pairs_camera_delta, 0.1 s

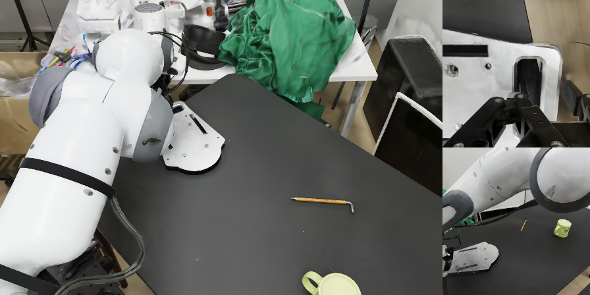R -184 -116 1221, -2 67 74, -51 -65 56, 44. Camera 876, 0 -65 -76

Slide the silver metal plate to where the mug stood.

position x=+5 y=-2 z=+10 rotation rx=+1.0 ry=+0.9 rz=-0.8 grip=-1
